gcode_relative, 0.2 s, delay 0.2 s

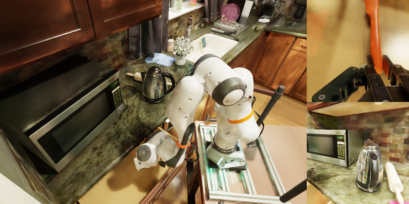R 365 74 -146, -16 -38 -91, -93 38 0, 21. Camera 344 591 843, 6 -72 -69, -100 -9 0

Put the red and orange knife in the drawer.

G91 G1 X0.1 Y0.4 Z0.0 A0.0 B0.0 C0.0 S0.0
